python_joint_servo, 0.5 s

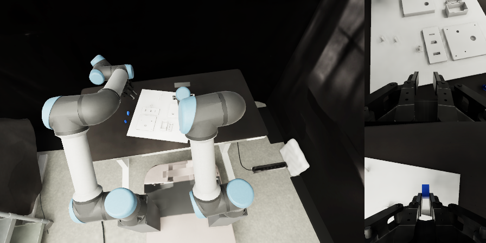R joints -172 -59 114 -179 -95 7, 647 -52 71, 57 -2 -82, -2 -100 1, 12. L joints -179 -48 72 -97 -121 120, 676 270 103, -23 -52 -82, -91 41 0, 25. Camera -170 -14 1076, 53 -2 -85, -7 -100 -2
right.servo_j([-3.008, -1.025, 1.982, -3.127, -1.663, 0.122])
right.gripper.move(0.012)
left.servo_j([-3.124, -0.844, 1.261, -1.697, -2.114, 2.099])
left.gripper.move(0.025)

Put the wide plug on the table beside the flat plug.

right.servo_j([-3.004, -1.128, 1.939, -2.854, -1.175, -0.655])
right.gripper.move(0.000)
left.servo_j([-3.274, -0.964, 1.518, -1.925, -2.152, 1.927])
